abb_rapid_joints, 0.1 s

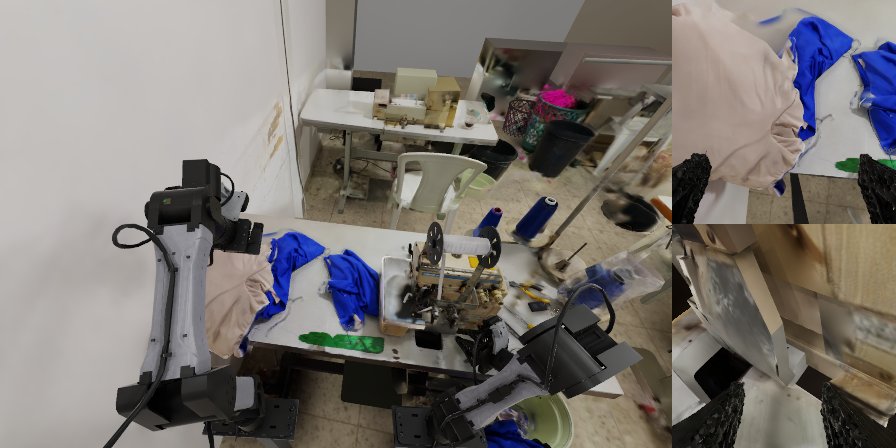R joints -66 106 40 -47 -61 -106, 211 -331 36, 72 52 -46, 51 -84 -16, 49. L joints 12 76 100 -84 5 11, 276 265 324, 49 2 -87, -1 -100 -3, 94. Camera -127 30 817, 69 2 -72, 5 -100 2
T_ROB_R: MoveAbsJ [-66.2,106.2,40.3,-47.0,-60.6,-106.2], vmax, fine, tool0;
T_ROB_R: g_MoveTo 49.3;
T_ROB_L: MoveAbsJ [11.6,76.4,99.8,-83.8,5.0,11.1], vmax, fine, tool0;
T_ROB_L: g_MoveTo 94.0;

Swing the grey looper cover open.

T_ROB_R: MoveAbsJ [-64.4,108.4,40.7,-46.8,-64.7,-110.4], vmax, fine, tool0;
T_ROB_R: g_MoveTo 48.5;
